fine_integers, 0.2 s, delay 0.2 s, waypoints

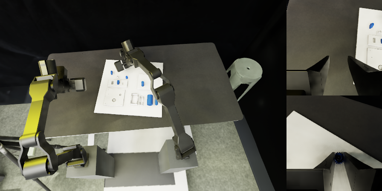R 566 1 32, 53 24 -81, 41 -91 0, 12. L 330 277 182, 57 0 -82, 1 -100 0, 32. Camera -115 -49 865, 47 -3 -88, -8 -100 0
56588,107,3235,-28079,-6040,-9085,1201,32963,27676,18156,-29986,-85,-9327,3204

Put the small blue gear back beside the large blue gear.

56588,107,4735,-28053,-6068,-9091,0,32967,27674,18148,-30031,-83,-9222,3208
